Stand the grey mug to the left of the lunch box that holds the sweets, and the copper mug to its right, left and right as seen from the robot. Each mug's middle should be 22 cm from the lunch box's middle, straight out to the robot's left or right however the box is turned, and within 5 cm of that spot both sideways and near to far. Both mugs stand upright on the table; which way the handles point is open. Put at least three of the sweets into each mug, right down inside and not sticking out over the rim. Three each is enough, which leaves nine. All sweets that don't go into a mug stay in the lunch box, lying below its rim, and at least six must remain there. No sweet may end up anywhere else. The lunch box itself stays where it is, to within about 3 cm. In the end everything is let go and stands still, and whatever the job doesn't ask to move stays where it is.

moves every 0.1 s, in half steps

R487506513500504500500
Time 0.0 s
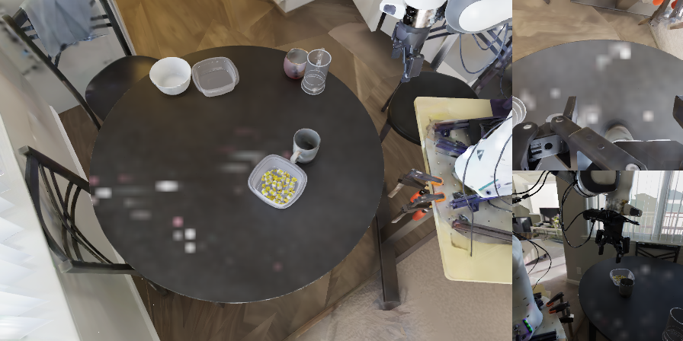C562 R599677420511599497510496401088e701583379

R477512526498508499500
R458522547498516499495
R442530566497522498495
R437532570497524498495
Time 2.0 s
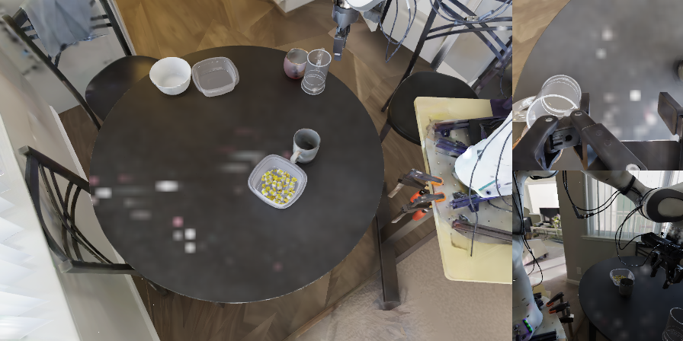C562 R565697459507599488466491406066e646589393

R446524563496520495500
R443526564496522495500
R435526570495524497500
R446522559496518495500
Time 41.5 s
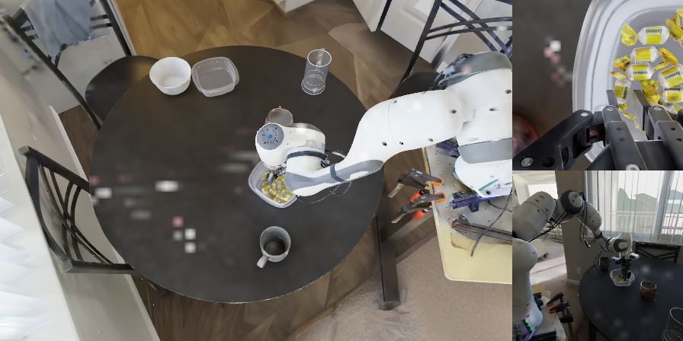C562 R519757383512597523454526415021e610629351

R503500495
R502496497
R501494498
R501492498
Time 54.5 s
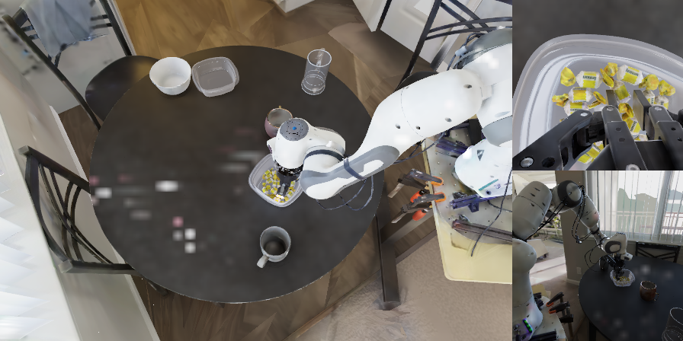C562 R523757366501600499468500405021e615619354

R495522501
R491518499
R491520499
R490520501
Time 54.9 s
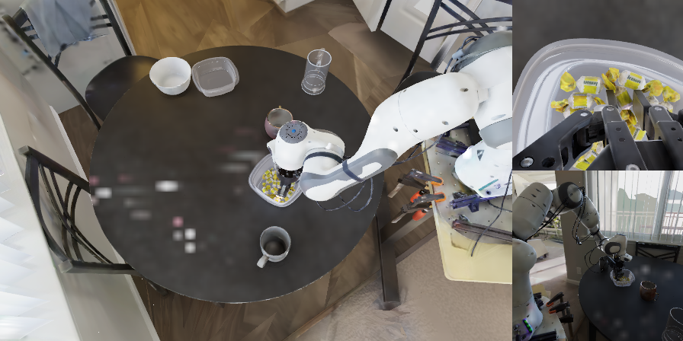C562 R524759366502600500468500405021e614620354

R490516501
R493516500
R493514500
R493514500
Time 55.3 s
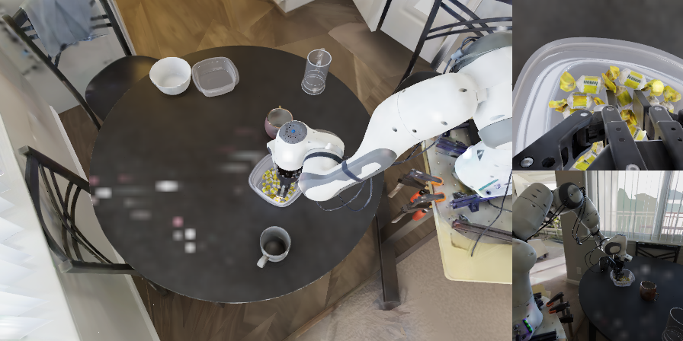C562 R524759366502600500468500405021e614620354

R493514500
R493514500
R493512500
R495512501
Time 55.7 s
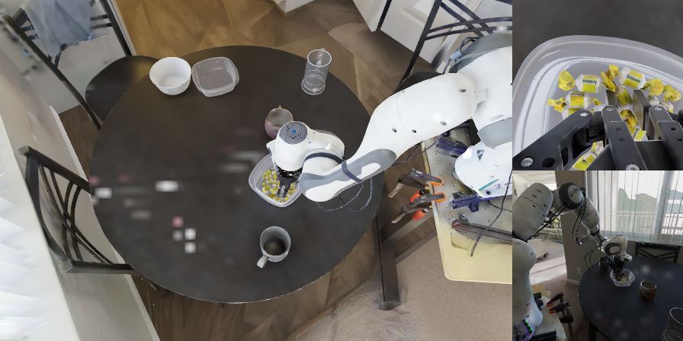C562 R523760366501600500469500405021e613621354

R495510501
R497508501
R497504501
hold
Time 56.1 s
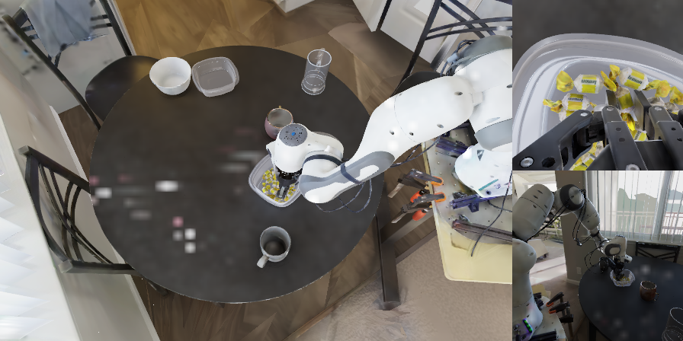C562 R523762366500600500469500405021e613622354

R500496500
R500496500
R500496500
R500496500
R500496500
R500496500
R500496500
R500496500
R500496500500500500479
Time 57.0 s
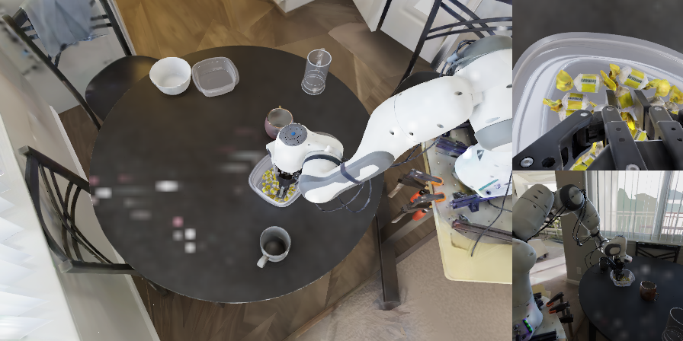C562 R523762366500600500469500405021e613622354

R500496500500500500479
R500496500500500500481
R500496500500500500481
R500496500500500500481
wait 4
R504480500
R506462501
R503422499
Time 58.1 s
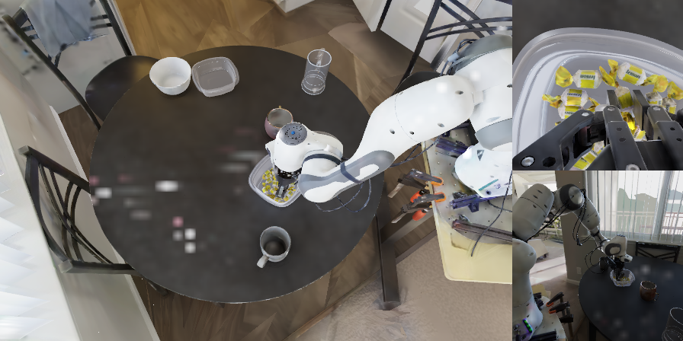C562 R522760366499600500469500405020e613621354

R501388498
R478366489
R457358482
R442372477
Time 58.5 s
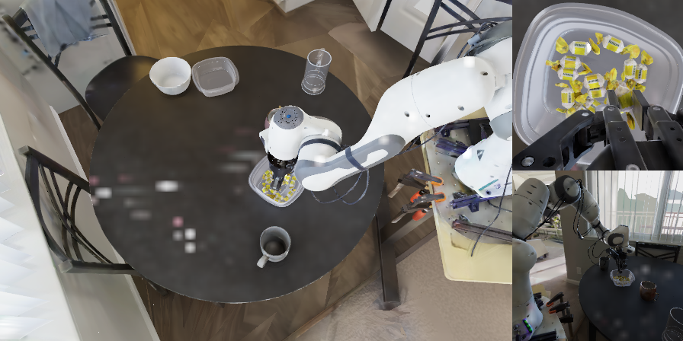C562 R516742364499600498470497405020e617615356

R430390477505504496490
R436418483507504497490
R443438487507504497490
R463470496508504495490
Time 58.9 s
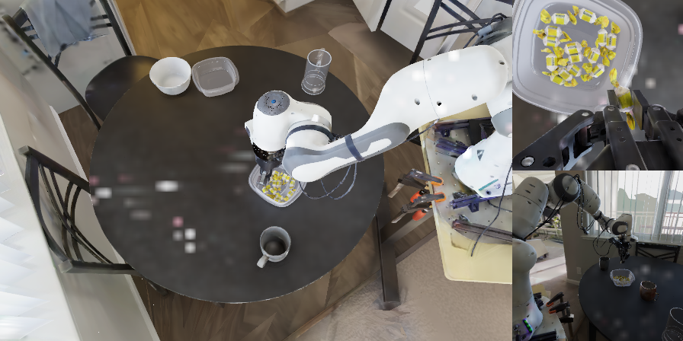C562 R506727360498600496470496405020e617614356

R478492505508504495490
R489508510509504496490
R496512511509504496490
R498510511508504495490
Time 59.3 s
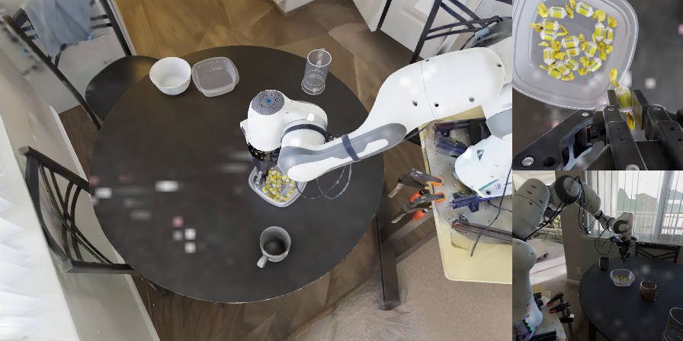C562 R505727360499600497470497405020e616616356

R499506509507504497490
R498502508507504497490
R499500506
R499500502
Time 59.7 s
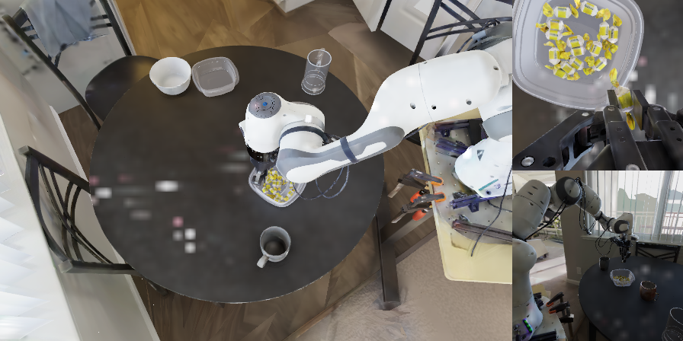C562 R504727361500600500468500405020e616617356

hold
hold
hold
hold
R505500480500504500490
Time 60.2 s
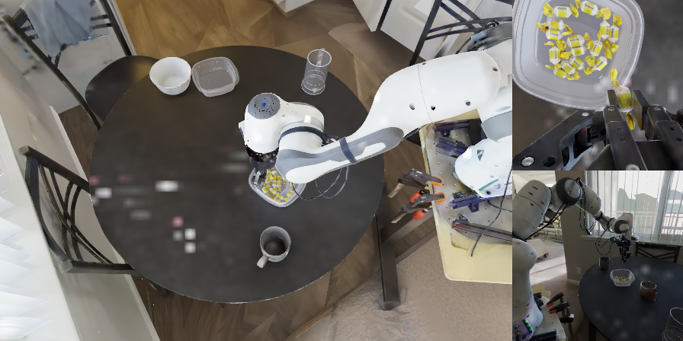C562 R504727361500600500468500405020e615617355

R509500458500510500490
R513498431500518500490
R516498411500524500490
R519498406500526500490
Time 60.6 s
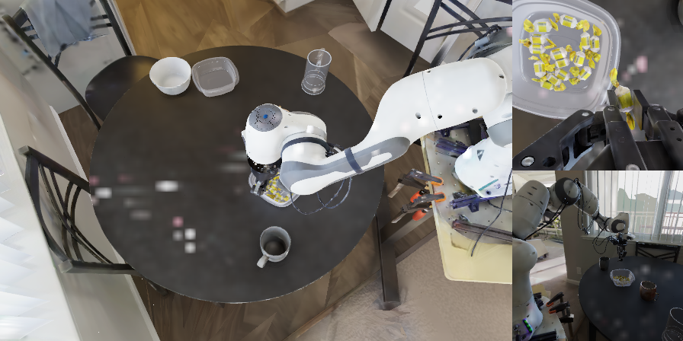C562 R505727352500600500460501408019e617617352

R519498406499526502490
R518500408499528502490
R518500408499530502490
R513502431497524501490
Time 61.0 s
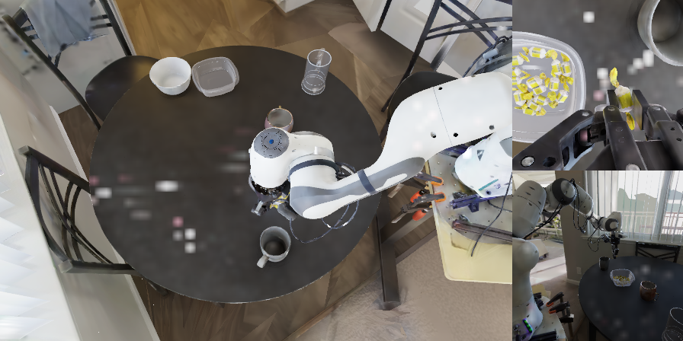C562 R508727337500600501448501415019e619617347

R513502428497524501490
R512502426497526501490
R512502414497528501490
R515514404496526500490
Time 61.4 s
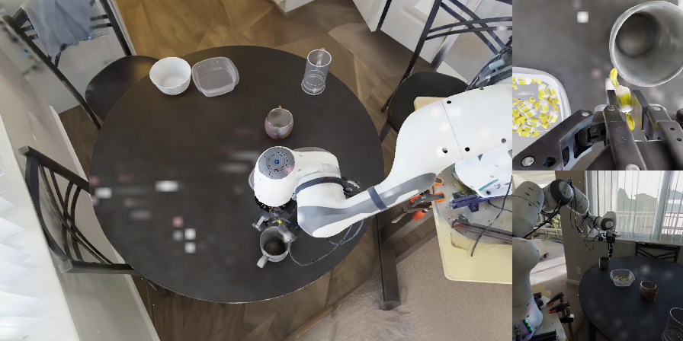C562 R510727326500600502438501422019e621618342

R515524402496524500490
R511548432496516500490
R505564461497510501490
R499562486497506501490
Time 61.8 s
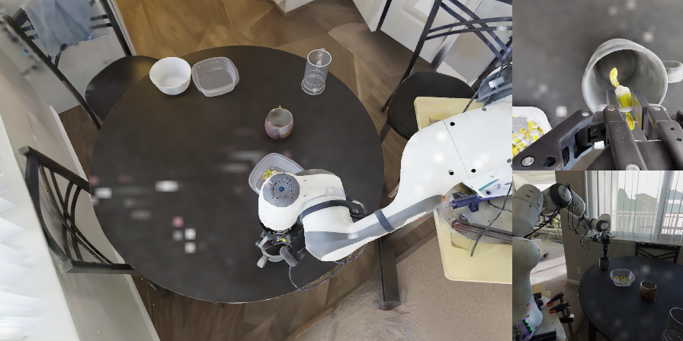C562 R513733316501600502432502426019e621621338

R493558496496504502490
R491548495493502503490
R491538492493502503490
R489532491492502505490
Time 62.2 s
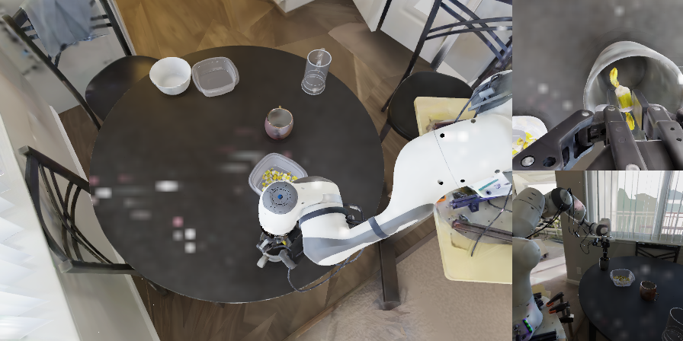C562 R514740317502600504432504427019e620625336

R490526489492502505490
R490522489491500504490
R491520488491500504490
R491520488491500504490
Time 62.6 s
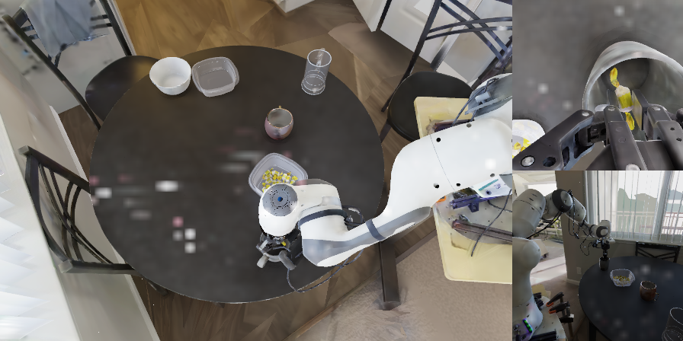C562 R514743317501600504431504427019e619627336

R491522488491500504490
R491520488491500504490
R492516486492500502490
R492510486492500502490
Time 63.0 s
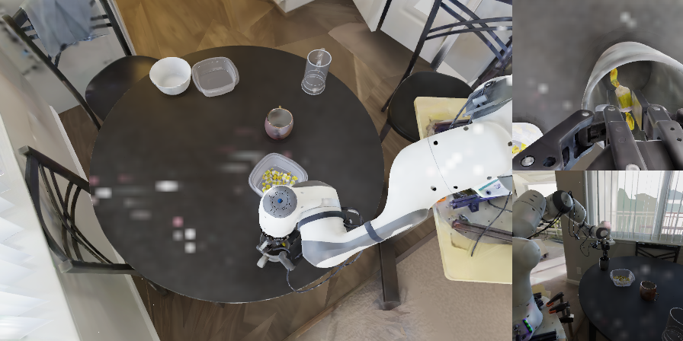C562 R514745317501600504431504428019e619628335

R492506486491500504490
R494506487491500504490
R494504487491500504490
R496504491492500502490
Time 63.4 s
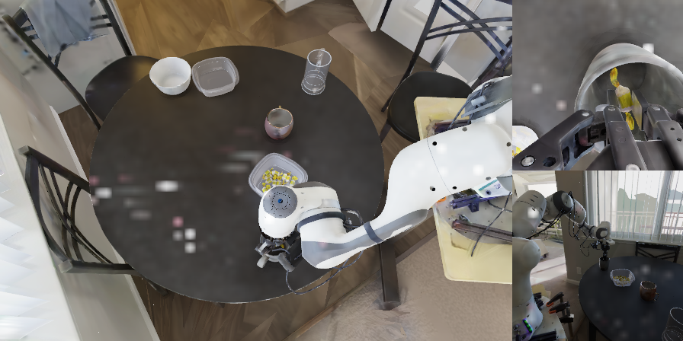C562 R513745316500600502431502428019e618628335

R498504496
hold
hold
hold
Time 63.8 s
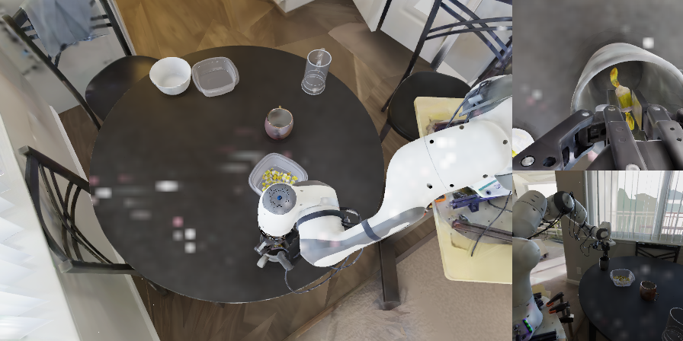C562 R512746316500600500431500428019e618628336

R504500500
R504500500
R504498500
R503498502
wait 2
R503496499500500500514
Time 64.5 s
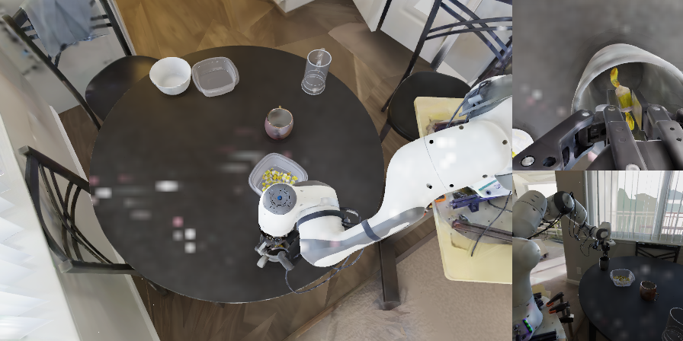C562 R512746316500600500431500428019e618628336

R503496499500500500508
R503496499500500500508
R503496499
hold
